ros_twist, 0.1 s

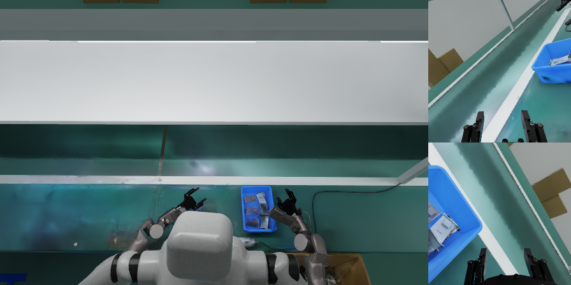R 351 -362 139, 91 17 -37, 40 -53 75, 54. L 356 39 128, 64 -76 -8, -71 -55 -45, 55. Camera -92 -38 1292, 54 1 -84, 1 -100 0

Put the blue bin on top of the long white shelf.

right_twist: {linear: {x: -0.063, y: -0.055, z: -0.022}, angular: {x: -0.47, y: -0.10, z: 0.48}}
right_gripper: {position: 0.048}
left_twist: {linear: {x: -0.081, y: -0.134, z: -0.014}, angular: {x: 0.14, y: -0.61, z: -0.38}}
left_gripper: {position: 0.047}
